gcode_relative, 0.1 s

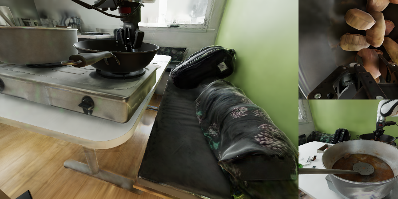R 636 -109 196, 2 2 -100, 24 97 2, 31. Camera 259 -478 287, 71 50 -50, 60 -80 5

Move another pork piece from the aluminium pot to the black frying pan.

G91 G1 X0.0 Y0.0 Z-0.4 A0.1 B0.1 C0.1 S47.7
